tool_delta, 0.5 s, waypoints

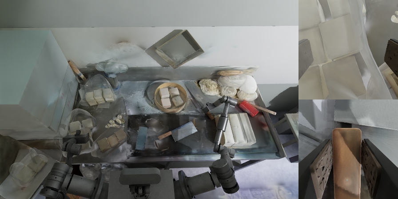R 530 1359 723, -10 98 18, 88 0 48, 29. L -489 1252 453, -4 84 54, 100 1 5, 78. Camera 1400, 1 85 52, 100 -1 0

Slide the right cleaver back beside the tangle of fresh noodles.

R506493501501500497489 L500500500500500500500
